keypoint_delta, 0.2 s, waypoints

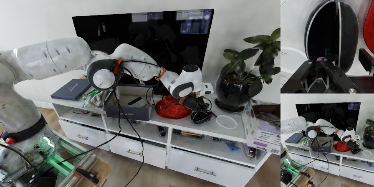R 344 572 650, 33 93 17, -56 5 83, 53. Camera 637, -4 54 84, 100 6 0

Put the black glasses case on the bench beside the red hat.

R492477497497499503502499496
